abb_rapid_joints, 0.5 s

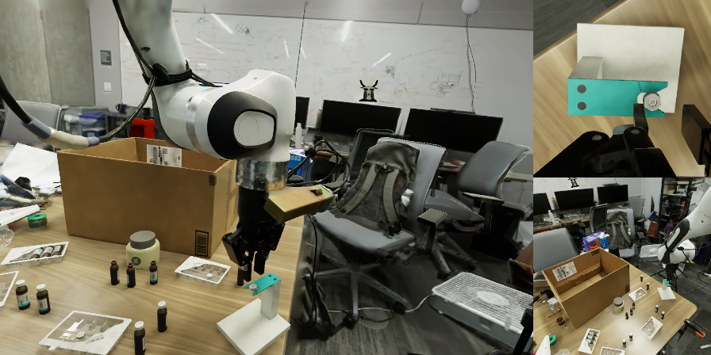R joints -4 16 -20 -137 9 151 -91, 448 -215 146, -2 -1 -100, -85 52 1, 26. Camera 27 -302 449, 95 17 -27, 20 -97 9
MoveAbsJ [-4.5,15.8,-20.1,-136.9,9.0,150.8,-91.1], vmax, fine, tool0;
g_MoveTo 26.2;

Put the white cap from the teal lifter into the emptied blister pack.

MoveAbsJ [-5.6,15.9,-19.3,-137.1,10.9,151.8,-93.4], vmax, fine, tool0;
g_MoveTo 27.0;
